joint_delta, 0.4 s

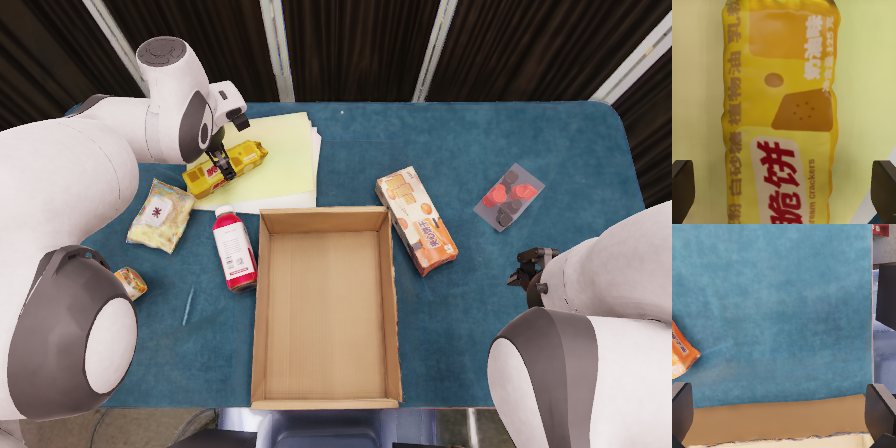R joints 0 -40 0 -153 0 112 45, 330 -253 311, -2 -1 -100, -100 0 2, 85. L joints 2 35 -1 -103 0 138 10, 652 267 73, -1 0 -100, -81 -59 1, 85. Camera 248 -4 876, 33 1 -94, 7 -100 1

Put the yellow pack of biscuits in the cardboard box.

L499523501502502523499500
